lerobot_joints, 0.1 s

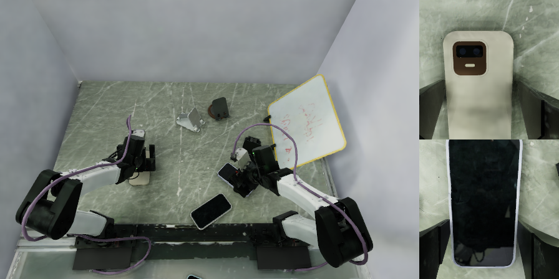R joints 21 66 22 -14 -19 -23, 203 -181 23, 36 49 -79, 76 -65 -5, 76. L joints -23 80 28 0 -15 -18, 284 220 19, 65 0 -76, 1 -100 2, 86. Camera -172 -12 954, 52 -4 -85, -1 -100 4
{"right_j1.pos": 20.9, "right_j2.pos": 65.6, "right_j3.pos": 22.4, "right_j4.pos": -13.7, "right_j5.pos": -19.0, "right_j6.pos": -22.6, "right_grip.pos": 87, "left_j1.pos": -22.8, "left_j2.pos": 79.7, "left_j3.pos": 28.0, "left_j4.pos": 0.1, "left_j5.pos": -14.6, "left_j6.pos": -17.6, "left_grip.pos": 99}

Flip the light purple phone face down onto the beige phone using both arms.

{"right_j1.pos": 18.9, "right_j2.pos": 65.2, "right_j3.pos": 29.5, "right_j4.pos": -14.5, "right_j5.pos": -28.4, "right_j6.pos": -9.5, "right_grip.pos": 69, "left_j1.pos": -20.4, "left_j2.pos": 70.2, "left_j3.pos": 27.6, "left_j4.pos": 0.6, "left_j5.pos": -9.2, "left_j6.pos": -22.7, "left_grip.pos": 100}
